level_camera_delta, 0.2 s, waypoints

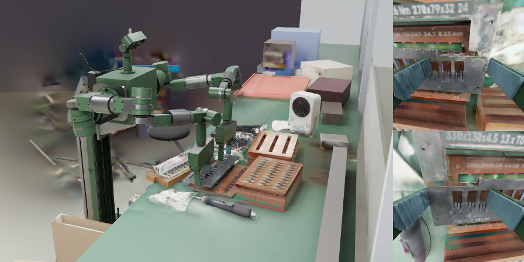R 26 775 1569, 5 99 10, 43 -11 90, 86. L 130 773 1792, -4 99 -10, 43 10 90, 86. Camera 832, 0 34 94, 100 0 0

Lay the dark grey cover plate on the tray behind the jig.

R513503497501501500500 L511504493499500500500
